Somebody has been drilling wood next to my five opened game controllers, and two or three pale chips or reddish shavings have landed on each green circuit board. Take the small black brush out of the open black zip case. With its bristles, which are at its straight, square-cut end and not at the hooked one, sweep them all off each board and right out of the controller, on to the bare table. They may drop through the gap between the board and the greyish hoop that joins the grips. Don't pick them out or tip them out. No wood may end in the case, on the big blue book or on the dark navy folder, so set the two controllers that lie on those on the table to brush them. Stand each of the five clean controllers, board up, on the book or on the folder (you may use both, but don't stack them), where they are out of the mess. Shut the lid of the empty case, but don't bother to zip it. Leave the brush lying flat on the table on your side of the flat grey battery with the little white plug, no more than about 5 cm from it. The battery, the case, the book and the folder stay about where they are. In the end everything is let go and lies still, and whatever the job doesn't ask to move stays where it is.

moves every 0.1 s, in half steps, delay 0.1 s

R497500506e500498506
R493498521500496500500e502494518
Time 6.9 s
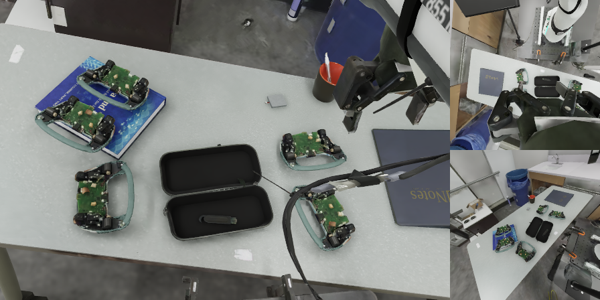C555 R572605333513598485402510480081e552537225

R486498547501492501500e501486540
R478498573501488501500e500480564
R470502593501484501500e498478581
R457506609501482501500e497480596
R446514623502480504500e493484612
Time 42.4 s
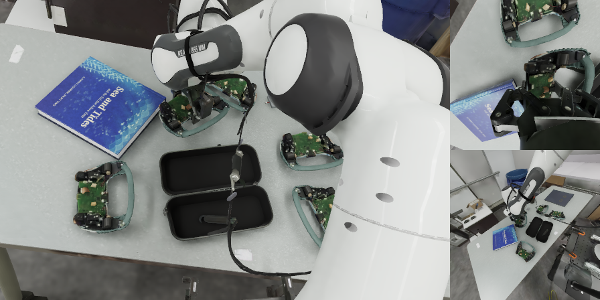C555 R515711415502600497566497425068e552578327

R499540501
R504528507
R503518506
R499514504
R499522501
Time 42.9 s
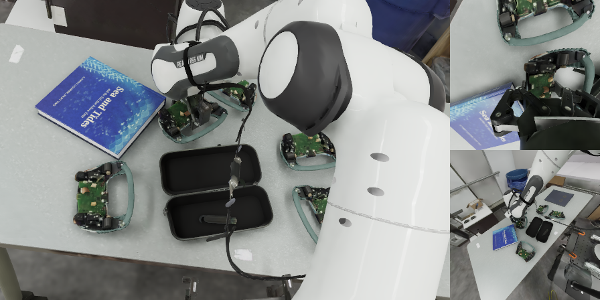C555 R515718415502600497567497426068e552582328

R500520503
R502514504
R502510504
R499514504
R499514504
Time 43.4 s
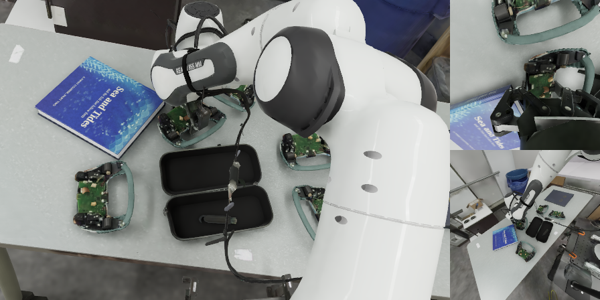C555 R515722415502600497567497426068e551585330

R500508503
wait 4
R500502503
R499504501
R499504501500498500514
R499504501500498500514
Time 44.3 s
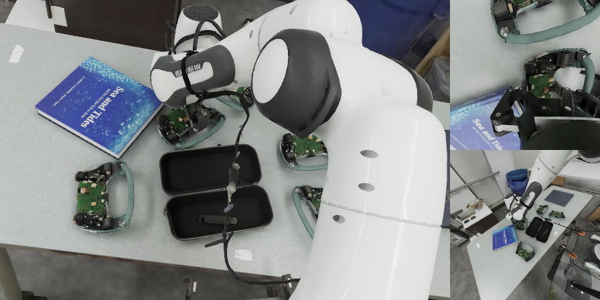C555 R515724415502600497567497426068e551586330

R500504500500500500514
R500502500500500500508
hold
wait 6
R501470499
R501440499
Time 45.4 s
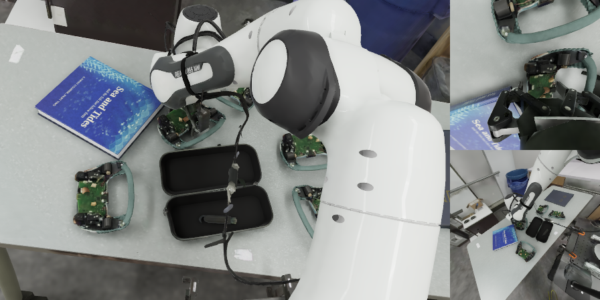C555 R515724415502600497567497426081e551585329

R503404489499504499500
R505392477500506497500
R510434452503512491500
R518478432505518489500
R518508426508520486500
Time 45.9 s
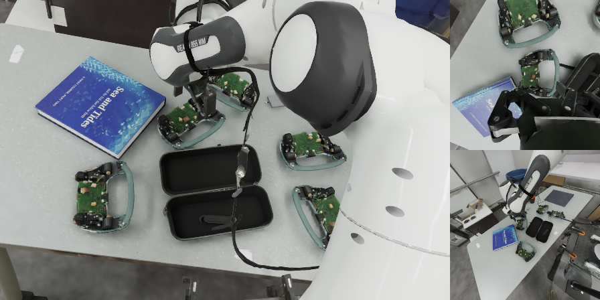C555 R516703412506600498563495423081e551570322

R520504433508520486500
R520494433507520484500
R518498434508520486500
R520502433508520486500
R520502433508522486500
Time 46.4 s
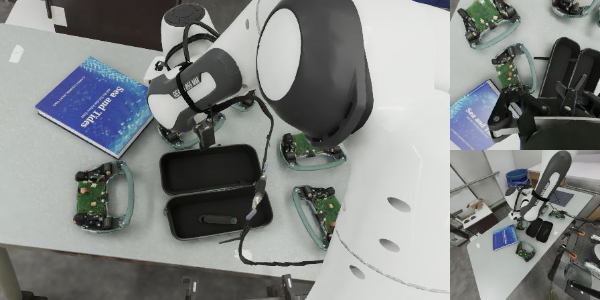C555 R522704391520598501545492411081e545558313

R520500436508520486500
R518500434508520486500
R520500433508520486500
R518500434508518486500
R518498434508520486500
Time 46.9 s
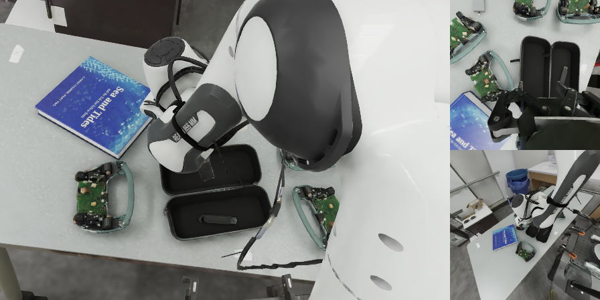C555 R527704374533594502526493404081e539552305

R520500433507520487500
R520500439507518487500
R513500463505512491500
R508498472504508493500
R509498473503510494500
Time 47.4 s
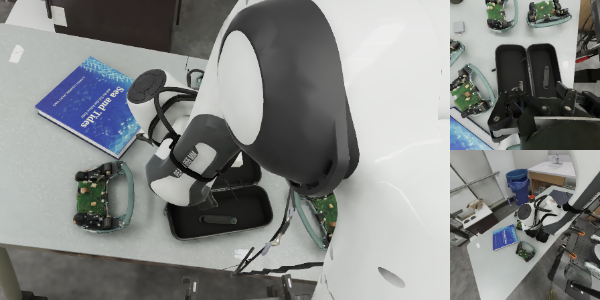C555 R532704359543590501510496401081e535548300

R509500467503510494500
R505500474503506494500
R507500481503506494500
R505498483501506496500
R505498486503504497500
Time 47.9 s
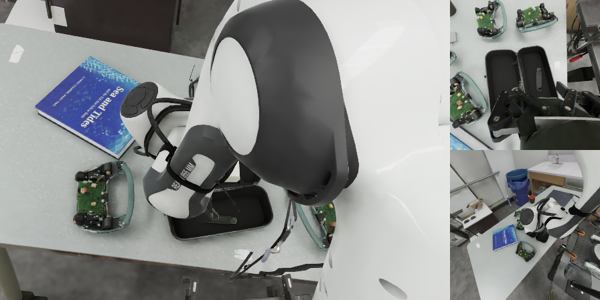C555 R533705353548588499503498400081e534547298

R502498486
R502500486503502497500
R504500487501504496500
R504500493
hold
